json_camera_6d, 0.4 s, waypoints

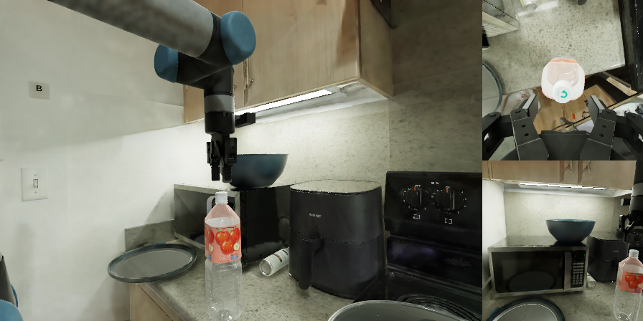R -50 40 582, 2 100 0, 48 -1 -88, 61. Camera 381, -2 -100 0
{"arm": {"position": [-0.050, 0.040, 0.582], "rotation": [0.879, -0.020, 0.476, 0.476, -0.010, -0.879], "gripper": 0.061}}

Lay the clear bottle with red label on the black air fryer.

{"arm": {"position": [-0.049, 0.093, 0.582], "rotation": [0.903, -0.022, 0.428, 0.428, -0.009, -0.904], "gripper": 0.055}}
